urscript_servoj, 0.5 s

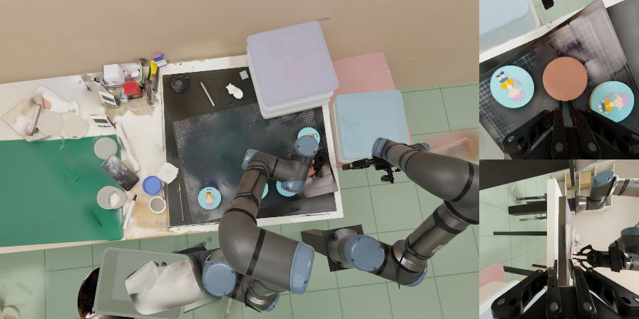R joints -119 -126 -122 -83 147 115, 321 -321 6, -1 97 -26, 0 26 97, 28. L joints -119 -110 -119 -41 90 86, 381 -108 20, 1 0 -100, -91 42 -1, 16. Camera 177 140 1418, 17 -2 -98, -16 -99 -1
servoj([-2.0766, -2.1985, -2.1374, -1.4437, 2.5734, 2.0030]) # right
rq_move(175) # right
servoj([-2.0721, -1.9219, -2.0715, -0.7124, 1.5776, 1.4953]) # left
rq_move(207) # left

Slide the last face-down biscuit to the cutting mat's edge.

rq_move(176) # right
servoj([-2.1339, -1.9416, -2.0395, -0.7262, 1.5776, 1.4335]) # left
rq_move(208) # left
